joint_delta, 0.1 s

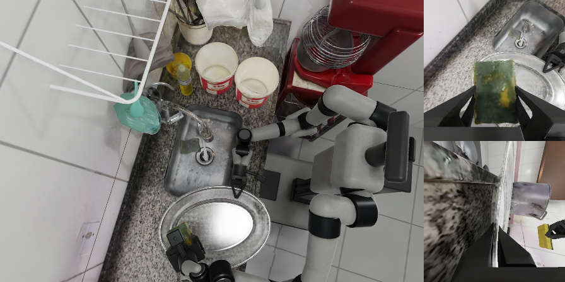R joints 5 8 -27 -99 -77 -68 -28, 326 171 35, -9 95 -31, 4 31 95, 4. L joints -9 67 21 -116 11 51 -84, 486 372 222, 35 -42 -84, -77 -63 0, 65. Camera 401 246 1197, 7 -24 -97, -97 -22 -1

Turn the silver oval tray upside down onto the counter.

R496502501501499497499496 L406513476571499501473496
